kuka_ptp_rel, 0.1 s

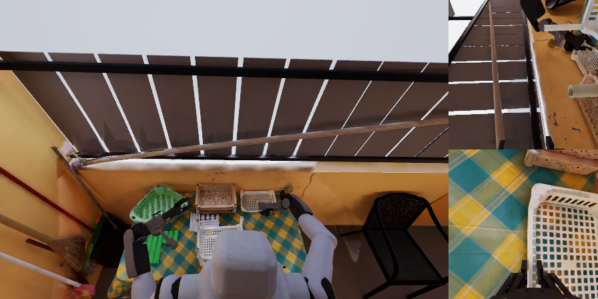R joints 55 35 -90 -39 21 -21 43, 515 -206 25, 20 54 -82, 97 2 25, 13. L joints 13 25 -28 -104 28 -68 -36, 395 237 373, 62 -79 0, -1 0 -100, 62. Camera -74 72 1280, 68 -2 -73, -1 -100 2

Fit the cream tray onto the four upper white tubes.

R: PTP_REL {A1 1.14, A2 4.49, A3 0.13, A4 -7.87, A5 0.09, A6 3.68, A7 -0.03}
R: GRIP(0.0)
L: GRIP(62.9)
